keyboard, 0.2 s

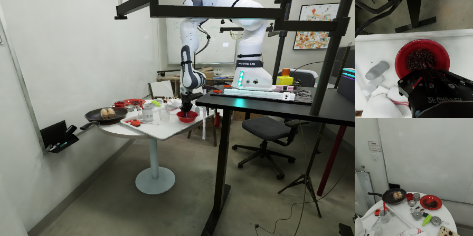R 61 422 1182, 0 100 0, -69 1 -72, 4. Camera 473, 0 35 94, 100 1 0

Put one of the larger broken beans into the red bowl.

> x4
